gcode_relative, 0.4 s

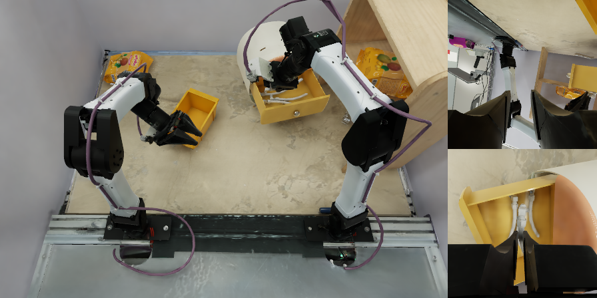R 402 -124 195, 23 40 -89, 95 10 29, 7. L 233 131 166, -31 -69 -65, 95 -26 -18, 33. Camera -168 31 879, 46 1 -89, 1 -100 -1

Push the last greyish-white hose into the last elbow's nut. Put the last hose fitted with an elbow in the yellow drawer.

T1 G91 G1 X-0.4 Y-0.7 Z-25.6 A-1.6 B3.1 C-0.1 S0.0
T2 G91 G1 X0.0 Y1.0 Z-0.7 A0.2 B-0.1 C-0.1 S32.6
